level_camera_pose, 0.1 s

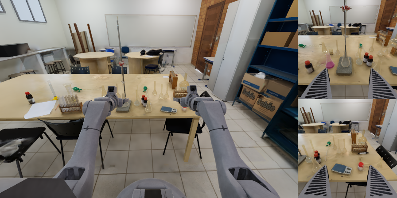R 244 428 757, -1 41 91, 100 1 1, 119. L -213 435 755, -2 42 91, 100 0 2, 119. Base. Camera 675, 0 49 87, 100 0 0
R561607439499541591600501501119 L447609439498542591600500502119 B500500500

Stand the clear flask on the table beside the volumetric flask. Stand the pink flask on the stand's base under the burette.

L447609439498542591600500502120 B509503500
